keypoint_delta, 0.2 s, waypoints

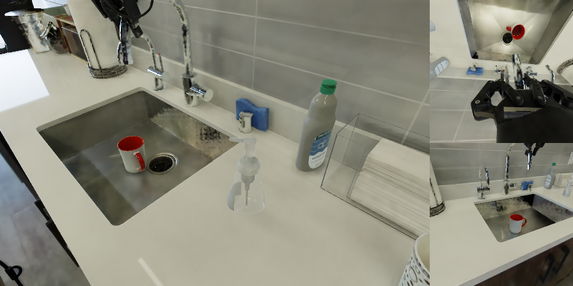R -217 165 676, 23 93 29, -79 0 62, 52. Camera 463, -3 61 79, 100 4 0

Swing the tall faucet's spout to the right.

R561502458490499531471498499
